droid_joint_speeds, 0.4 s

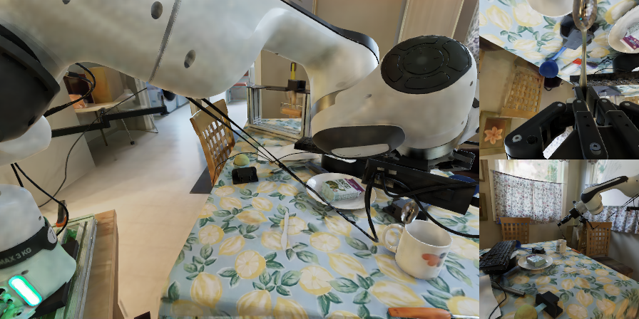R joints -61 52 50 -86 10 159 -64, 801 -287 239, 73 25 -64, -34 94 -3, 11. Camera 289 -526 482, 35 83 -43, 91 -41 -6

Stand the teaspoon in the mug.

[0.17, 0.30, -0.11, 0.42, -0.08, -0.12, -0.06, 1.00]
